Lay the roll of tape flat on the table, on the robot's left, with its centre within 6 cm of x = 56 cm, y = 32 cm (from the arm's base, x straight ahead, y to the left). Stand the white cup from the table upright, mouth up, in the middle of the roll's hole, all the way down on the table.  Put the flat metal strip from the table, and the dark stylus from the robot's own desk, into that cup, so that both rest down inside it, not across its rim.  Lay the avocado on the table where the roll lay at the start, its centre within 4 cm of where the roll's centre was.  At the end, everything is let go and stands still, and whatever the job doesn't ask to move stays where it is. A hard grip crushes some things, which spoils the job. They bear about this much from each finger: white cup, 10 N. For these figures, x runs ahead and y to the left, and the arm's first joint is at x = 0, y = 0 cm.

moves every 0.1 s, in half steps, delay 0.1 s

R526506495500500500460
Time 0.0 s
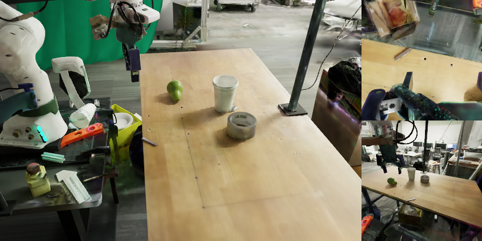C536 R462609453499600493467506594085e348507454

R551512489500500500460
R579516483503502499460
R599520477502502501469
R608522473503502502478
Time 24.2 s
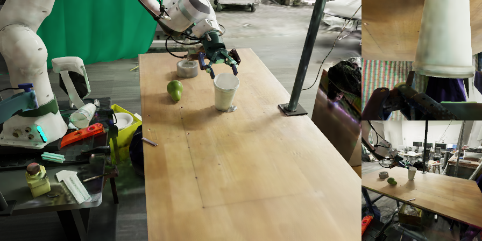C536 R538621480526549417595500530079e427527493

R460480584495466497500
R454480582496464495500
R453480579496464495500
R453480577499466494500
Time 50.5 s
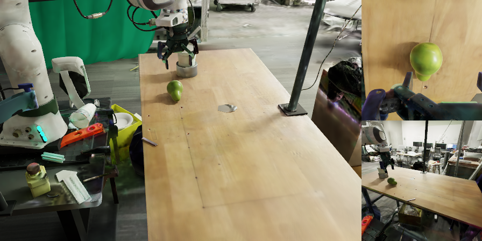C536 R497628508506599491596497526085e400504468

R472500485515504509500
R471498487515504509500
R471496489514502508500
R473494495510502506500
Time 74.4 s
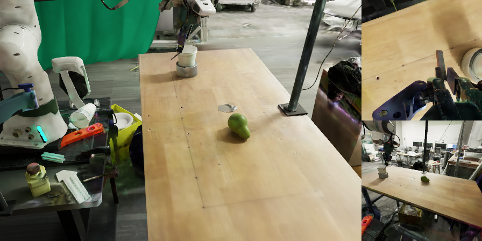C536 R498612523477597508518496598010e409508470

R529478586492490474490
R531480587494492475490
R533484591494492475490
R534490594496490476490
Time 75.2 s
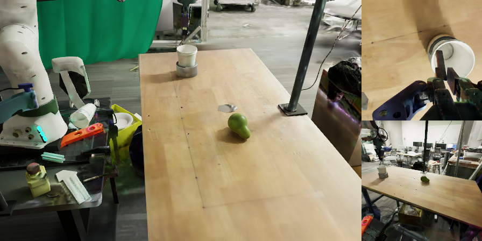C536 R503607547497600499508501600010e412510477

R521596527501498494490
R516574517
R511568509
R506560506
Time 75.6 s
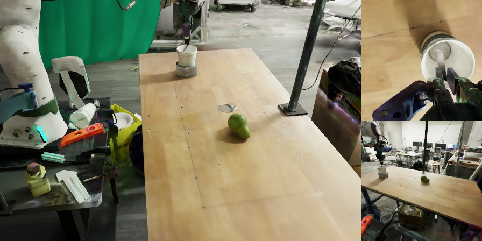C536 R505618550498600499507501600010e416513480

R503556502
R500544500
R500540500
R500536500
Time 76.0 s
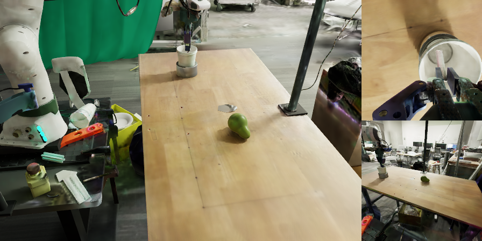C536 R505625550498600499507501600010e419515481

R499534502
R499534502
R499530502
R499528502
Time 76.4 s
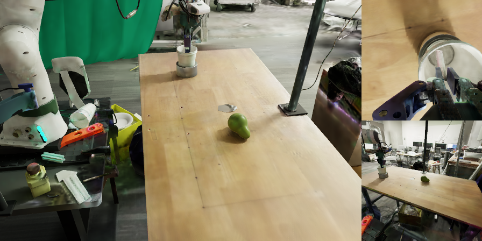C536 R505629550498600499507501600010e420516481

R500526500
R498526499
R498522499
R497518501
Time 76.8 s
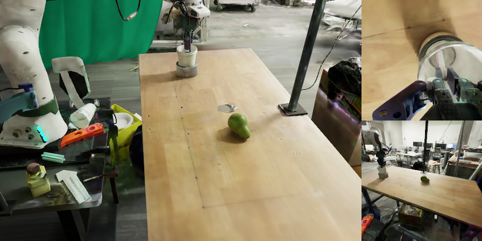C536 R505632550498600499507501600010e421517482

R497512501
R499510502501500494514
R499510502501500494507
R497510501501500494507
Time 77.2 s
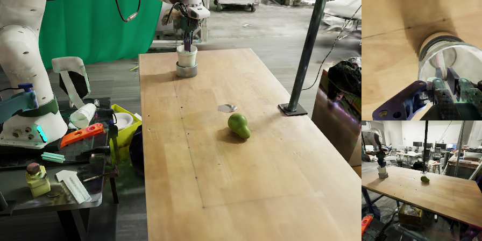C536 R505633550498600499507501600014e422517482

R496508500
R497504498
R498498496
R498494496
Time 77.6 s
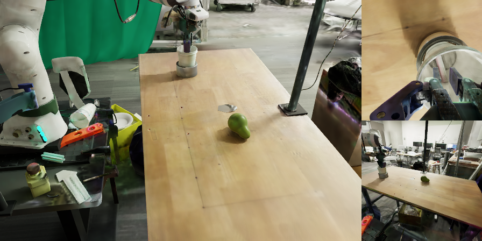C536 R505634551500600500507500600017e421517482

R498492496
R497494498
R498496499
hold
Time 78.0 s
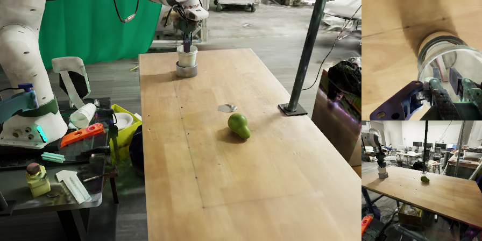C536 R505634550500600500507500600017e421517482

hold
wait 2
R500466500
R500434500
R492410483501498503500
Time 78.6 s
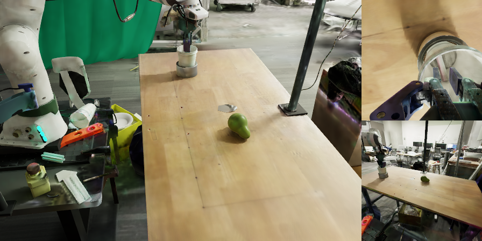C536 R506631550502600500507500600017e419515481

R481398467499498506500
R466424444500494512511
R455458428501492514511
R448492414501488517509
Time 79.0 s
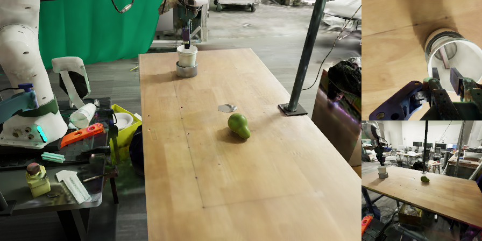C536 R504619544502600498507502600028e413511478

R443514409501486517500
R441522409501486517500
R440522414503486518500
R443520418504486517500
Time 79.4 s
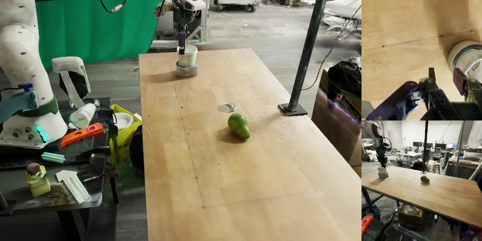C536 R497622530495600496503504600028e408508473

R444520419505486515500
R446520420505486515500
R448520421506486513500
R448518424506486513500
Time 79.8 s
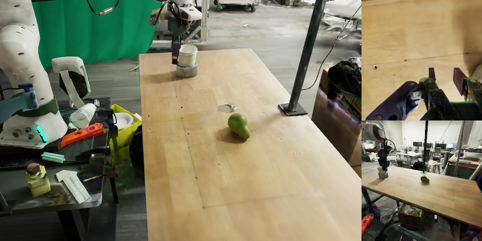C536 R491626518490599494499506600028e404506470

R450518425506486513500
R452518426507486511500
R453520424507486511500
R455520425507486511500
